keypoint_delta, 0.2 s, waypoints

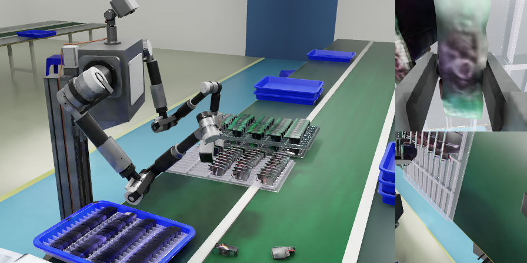R 45 656 1583, 8 69 72, -7 72 -69, 69. L 56 813 2011, -11 99 -7, -40 -11 -91, 23. Camera 873, 0 34 94, 100 0 0

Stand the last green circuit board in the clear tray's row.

R500500500501497503500503497 L503509508499497498490499476
